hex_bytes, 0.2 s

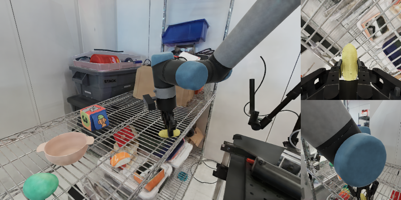R 89 332 525, 17 98 4, -24 0 97, 26. Camera 358, 2 36 93, 100 -4 0

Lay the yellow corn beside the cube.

7FF807804800800800FF1
